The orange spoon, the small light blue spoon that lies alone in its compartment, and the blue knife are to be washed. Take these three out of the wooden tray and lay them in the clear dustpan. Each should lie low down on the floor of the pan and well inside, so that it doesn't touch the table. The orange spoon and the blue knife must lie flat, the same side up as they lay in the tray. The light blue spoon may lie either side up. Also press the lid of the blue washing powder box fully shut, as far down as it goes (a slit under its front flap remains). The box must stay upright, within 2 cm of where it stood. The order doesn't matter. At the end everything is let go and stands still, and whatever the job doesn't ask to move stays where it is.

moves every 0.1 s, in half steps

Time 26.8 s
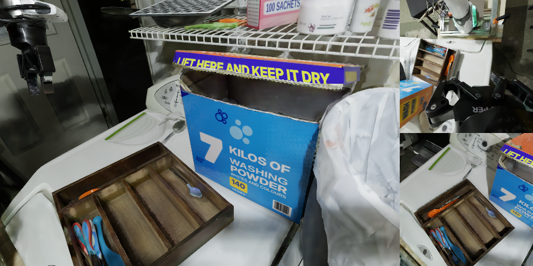C535 R397558379501593462418522553089e363468292

R511508482502516499460
R524516463507530498460
R534524447509544496460
R539526436514552495460
R538526431516556496460
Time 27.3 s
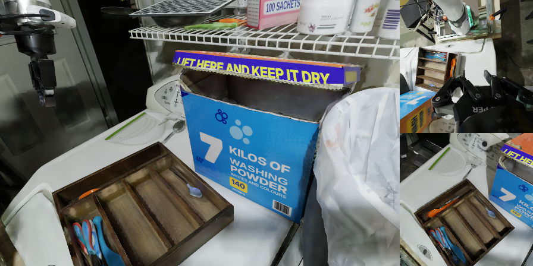C535 R403562372495593464430522568054e362468290

R534524430518556494460
R530524431518556494460
R530524431517556492467
R530524433517556492476
R530526433517558492485
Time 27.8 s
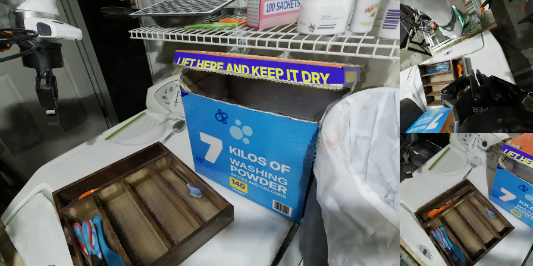C535 R410567361487595473457519588010e356470282

R531526436517558492494
R531526436517558492500
R531526436517556492500
R531526436517556492500
R532526438517556492500
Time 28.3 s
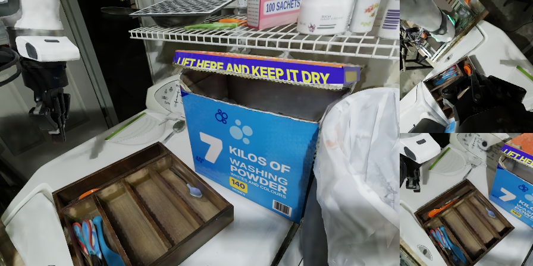C535 R418572349483597485489513599006e349472276

R532524438517558492500
R532524438516558494500
R532524440516558494500
R534524441517556492500
R534524441517556492500
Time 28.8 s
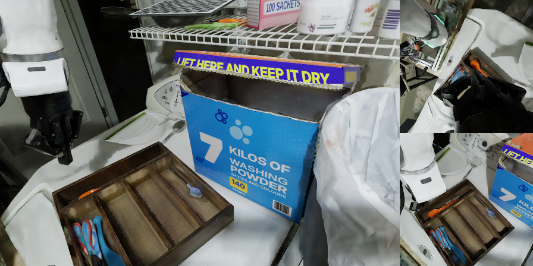C535 R425577337483599498523506597006e342475273

R534524441517556492500
R533524442517558492500
R533524442516558494500
R533524442514558493500
R532524446514558493500
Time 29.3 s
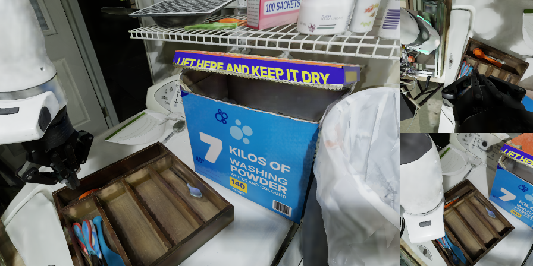C535 R433582325488599510554499584006e336477274

R531522450514558493500
R526520461514558493500
R521516468515558491500
R524524465512542493500
R524530463508528494500
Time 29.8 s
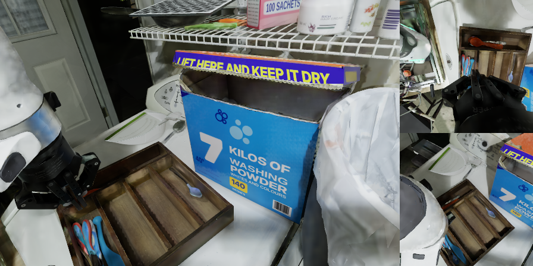C535 R438587317495598518576492564006e333478277

R523534460505516497500
R521530468504508499500
R520532472
R519530476
R516530477
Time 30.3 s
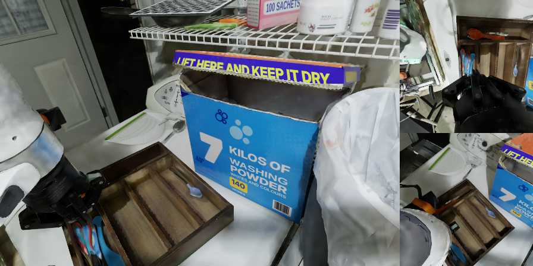C535 R441592313497598521580490559007e336476278

R514526479
R511524480
R511522480
R511520480
R511520480
